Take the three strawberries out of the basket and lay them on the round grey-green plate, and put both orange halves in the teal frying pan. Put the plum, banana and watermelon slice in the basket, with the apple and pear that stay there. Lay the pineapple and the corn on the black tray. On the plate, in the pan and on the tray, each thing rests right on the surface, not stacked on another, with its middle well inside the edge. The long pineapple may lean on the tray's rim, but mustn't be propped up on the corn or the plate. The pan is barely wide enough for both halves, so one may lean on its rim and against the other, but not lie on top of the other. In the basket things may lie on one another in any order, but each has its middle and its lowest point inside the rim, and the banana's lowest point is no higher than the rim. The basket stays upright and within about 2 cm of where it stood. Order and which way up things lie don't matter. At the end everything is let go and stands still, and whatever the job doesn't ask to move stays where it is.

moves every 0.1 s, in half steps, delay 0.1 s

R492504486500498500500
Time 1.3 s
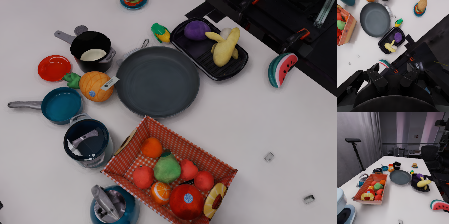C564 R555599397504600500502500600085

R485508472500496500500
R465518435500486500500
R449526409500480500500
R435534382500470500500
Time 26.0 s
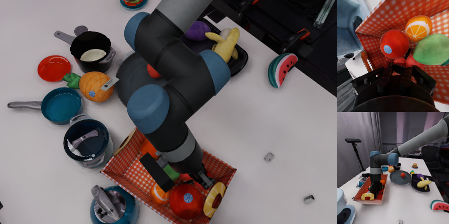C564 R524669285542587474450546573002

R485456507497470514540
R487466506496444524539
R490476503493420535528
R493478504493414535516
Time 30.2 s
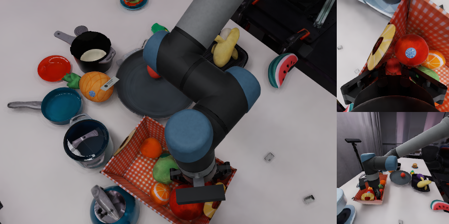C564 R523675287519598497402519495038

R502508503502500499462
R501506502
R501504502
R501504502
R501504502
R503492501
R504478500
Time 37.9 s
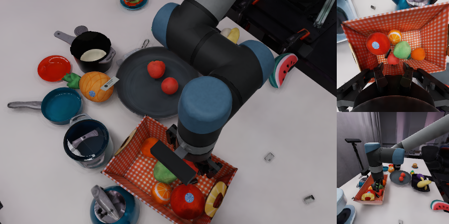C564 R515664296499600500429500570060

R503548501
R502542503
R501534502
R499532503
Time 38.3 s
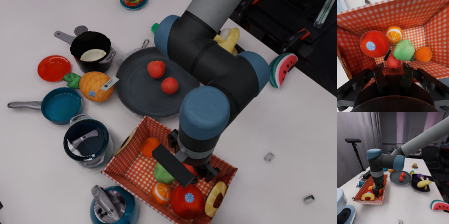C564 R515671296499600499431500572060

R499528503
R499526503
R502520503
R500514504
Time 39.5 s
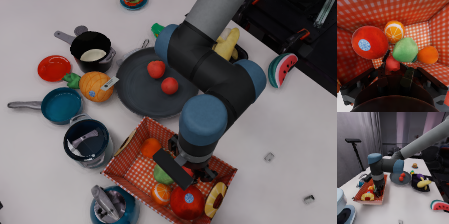C564 R515677296499600500431500572040

hold
hold
hold
R503486498
R507474496
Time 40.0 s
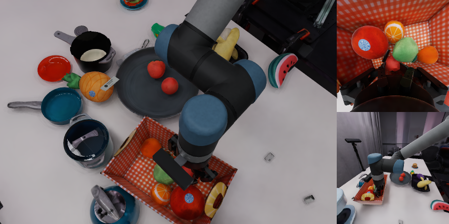C564 R515676296499600500431499572040

R511450491
R515434486
R513434487
R512446488
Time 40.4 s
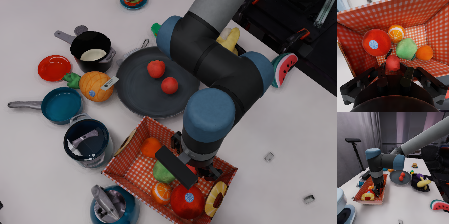C564 R517668295499600500431499572040

R505470492
R501484495
R501494497
R501494497
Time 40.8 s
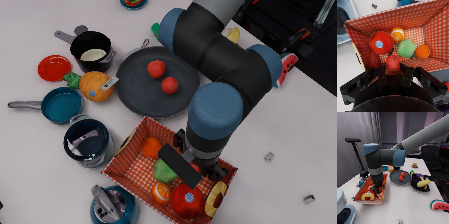C564 R518664294499600500431499572040

R499496498
hold
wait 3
R500484500
R500470500
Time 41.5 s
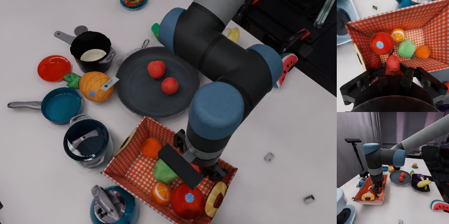C564 R518663294499600500431499572040

R497434507
R495410510500502500490
R483408534
R473426552500504500490
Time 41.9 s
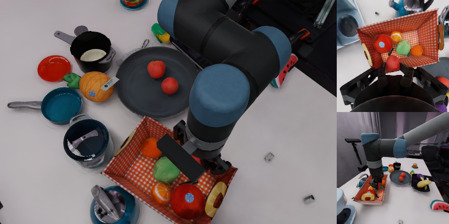C564 R518651295499600500431499573040

R457466587
R448492607501504497490
R439520626
R437526627501504497490
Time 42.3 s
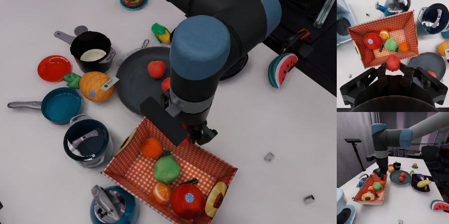C564 R510645311499600500433499574040

R437534627500504500490
R439534626500506500490
R439536626
R440536628501504497490
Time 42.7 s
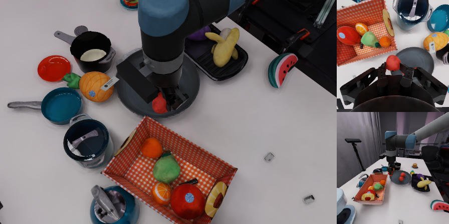C564 R498650333499600500435500576040

R447552617
R451568605
R470584570500502500490
R482588544
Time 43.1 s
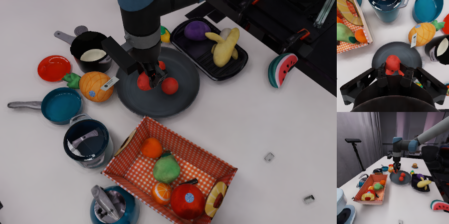C564 R488659353500600500436500577040

R496576516
R501562509
R505546504
R505542504
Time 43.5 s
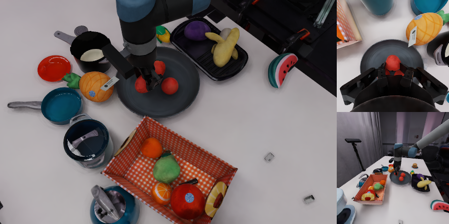C564 R486670357499600500437500577040

R504528502501502497520
R504518502501502497520
R505510504501500497520
R504510502501500497515
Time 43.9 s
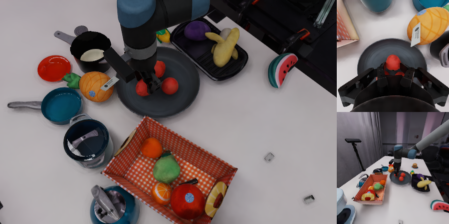C564 R486673357500600500437500578051

R504510502
R503506501
hold
hold
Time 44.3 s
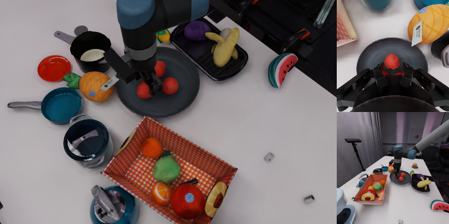C564 R487674357501600500437500578060

R501486502
R501468502
R500436488495500499506
R496414474492500498506
R495404430485502495506
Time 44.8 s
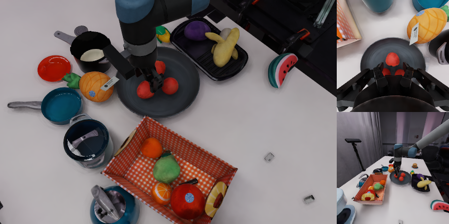C564 R487668356502600499437502578063

R494406398484504493500
R495416365480504491500
R496426359480504491500
R498434354478504490500
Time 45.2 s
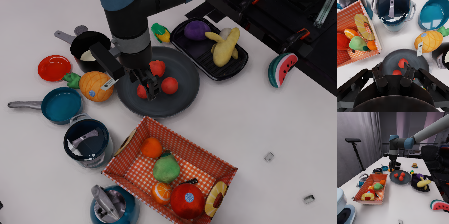C564 R486652338507599489439513578067

R499436356478504490500
R501450356477504488500
R504464357476504487500
R511508372476504487500
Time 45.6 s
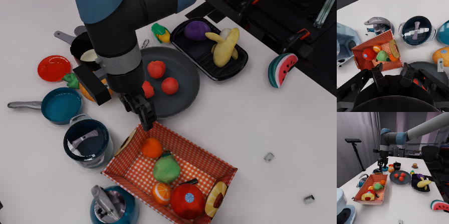C564 R486642312513596474443528577067

R516540385477504488500
R522576417483504492500
R522582435487502494500
R517568462493502497500
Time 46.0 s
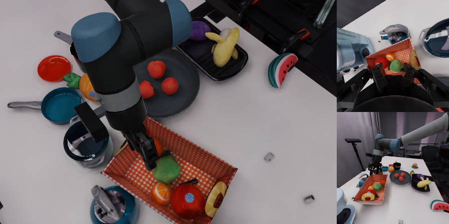C564 R489650294519591462447542574067

R514546473
R509520488
R506510494
R503502498
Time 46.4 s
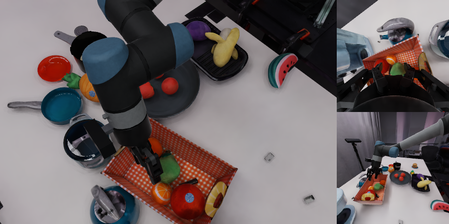C564 R491658290519589460448544573067

hold
hold
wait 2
R504514495497500499500
R507526489
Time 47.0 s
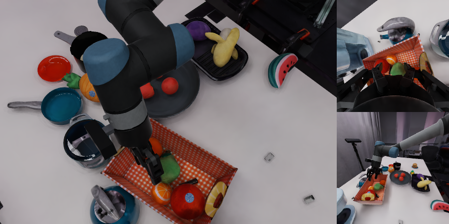C564 R491658289519589460448544573067

R514540480
R517546478497502499500
R516548476
R513546478
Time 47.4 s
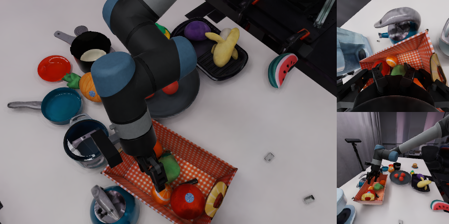C564 R493665286519589458449546573067

R511540479
R507536481
R506530482
R502526485
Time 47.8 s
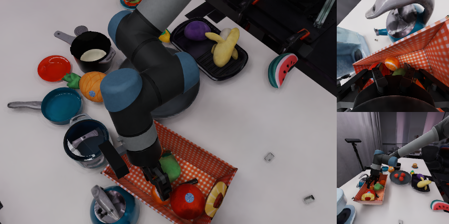C564 R495673283520588458449546573067

R503520486
R502518487
R502512492
R499506494
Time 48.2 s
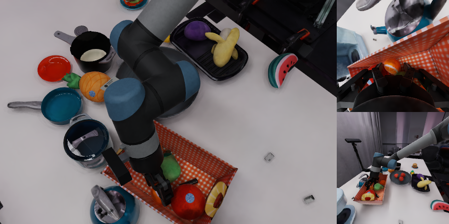C564 R496677281519588458449546573067

R500496496498500501460
R501492497498500501460
R501494497500500500460
R501494497500500500460
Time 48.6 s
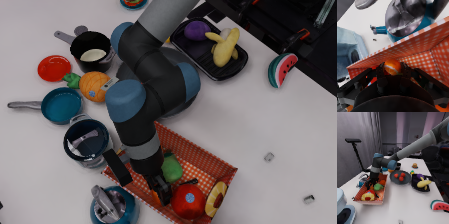C564 R496677280519588457449546572048

R499494498500500500460
R500494500498500501460
R499494498500500500460
R499494498
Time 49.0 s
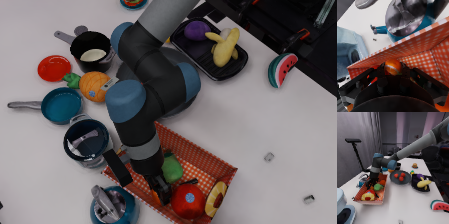C564 R497677280519588457449546573044

R497496499
hold
hold
R498482501
R495464503
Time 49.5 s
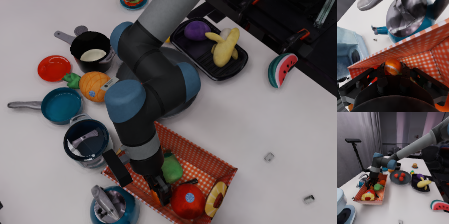C564 R496676280519588457449546573044

R491438508
R486422511
R478396530503506501490
R473380547505512501490
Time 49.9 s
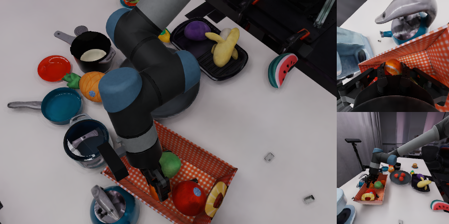C564 R495666282520588458449546573044

R460370569513520502490
R452372579514522501490
R432394593519530500490
R416412600522534501490
